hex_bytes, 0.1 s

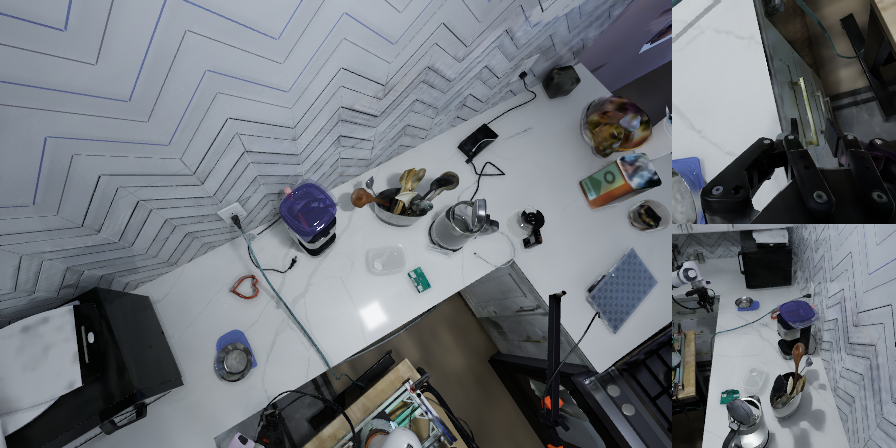R -193 1313 -291, 26 87 43, 24 37 -90, 32. Camera 1348, 0 95 30, 100 0 0

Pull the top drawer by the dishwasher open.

7C885B88B8937E97DDA10
